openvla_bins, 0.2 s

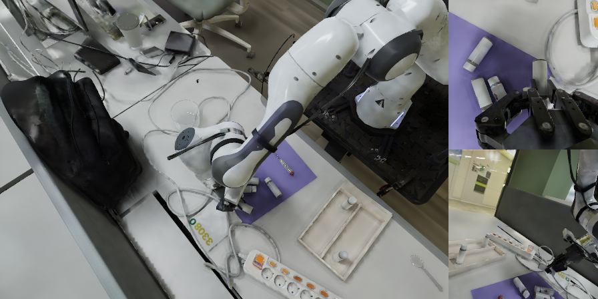R 52 178 935, 45 60 66, -47 79 -40, 22. Camera 983, -1 -46 -89

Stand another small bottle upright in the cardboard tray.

150 129 111 142 105 140 0
